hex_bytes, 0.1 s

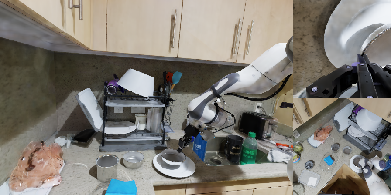R 211 423 786, -39 92 6, -62 -21 -76, 3. Camera 494, 1 17 98, 100 -6 0

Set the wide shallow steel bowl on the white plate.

800800800800800800FFF
